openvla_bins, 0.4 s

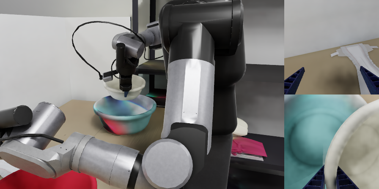R -84 -1 1123, -15 70 70, -9 -72 69, 19. L -441 125 588, -84 12 53, 49 -24 84, 103. Camera 520, 0 -96 -29

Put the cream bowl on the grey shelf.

130 121 130 119 131 132 0 128 128 128 128 128 128 255
